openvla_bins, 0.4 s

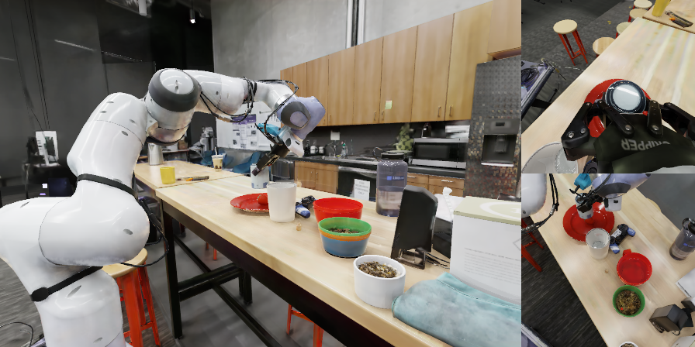R -12 -5 989, -63 69 36, 34 -16 93, 71. Camera 289, -4 -99 -16

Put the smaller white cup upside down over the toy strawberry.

128 128 128 128 128 129 91
